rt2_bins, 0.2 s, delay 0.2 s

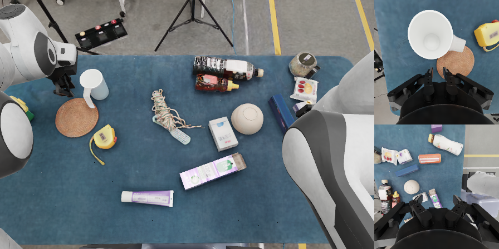R 323 -249 297, -4 0 -100, -100 1 4, 85. L 576 430 72, -7 -1 -100, -98 -17 7, 30. Camera 160 0 844, 36 1 -93, 5 -100 1

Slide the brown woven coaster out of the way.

0 128 128 128 128 128 128 0 128 128 120 128 128 128 165
